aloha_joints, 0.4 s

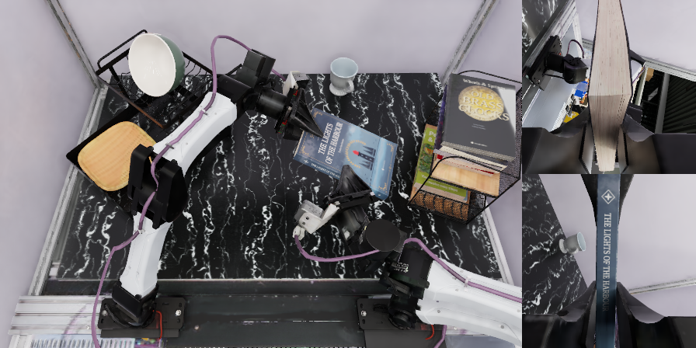R joints 63 40 23 17 43 -73, 231 -147 281, 93 36 2, 9 -28 95, 17. L joints -33 128 122 -39 69 -57, 325 -98 288, -28 -93 -25, 9 -29 95, 18. Camera -172 10 975, 50 1 -86, 1 -100 -1
[-0.571, 2.226, 2.131, -0.684, 1.207, -1.003, 0.20, 1.107, 0.692, 0.410, 0.296, 0.744, -1.273, 0.20]

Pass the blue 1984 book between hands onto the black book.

[-0.571, 2.237, 2.163, -0.718, 1.202, -0.990, 0.65, 1.103, 0.684, 0.413, 0.285, 0.739, -1.272, 0.00]
